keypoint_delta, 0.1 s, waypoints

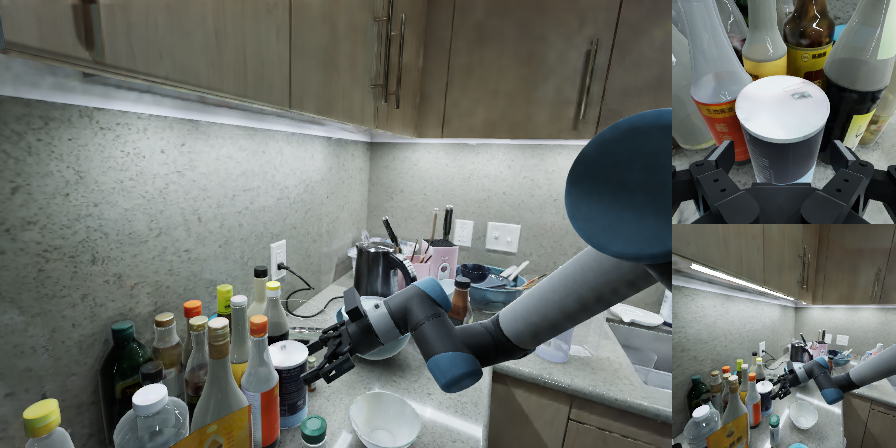R -45 408 575, -85 53 -2, -2 0 100, 85. Camera 524, 1 21 98, 100 -3 0

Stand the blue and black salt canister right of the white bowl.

R476514502502500492498500501
